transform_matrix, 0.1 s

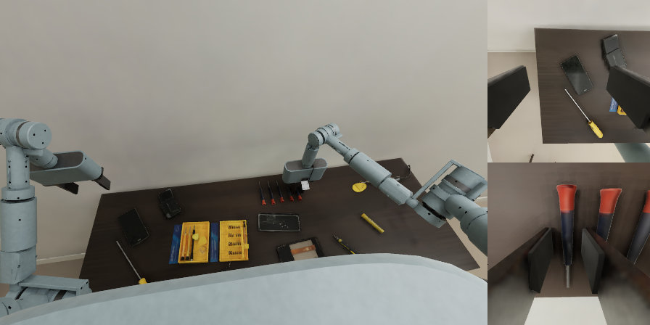R 507 -307 15, 1 1 -100, 0 100 1, 31. L 469 402 258, 21 -1 -98, 0 -100 1, 88. Base. Head -9 52. Camera 25 -11 863, 61 -8 -79, -14 -99 0
right matrix: -1.000 0.000 0.007 0.507 0.000 1.000 0.010 -0.307 -0.007 0.010 -1.000 0.015; gripper: 0.031
left matrix: 0.977 0.002 0.213 0.469 0.003 -1.000 -0.007 0.402 0.213 0.007 -0.977 0.258; gripper: 0.088
base: 0.000 0.000 0.000
head: -0.157 0.905

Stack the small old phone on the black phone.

right matrix: -1.000 0.002 0.008 0.507 0.002 1.000 0.009 -0.307 -0.008 0.009 -1.000 0.015; gripper: 0.030
left matrix: 0.977 0.002 0.214 0.469 0.003 -1.000 -0.007 0.402 0.214 0.007 -0.977 0.258; gripper: 0.087
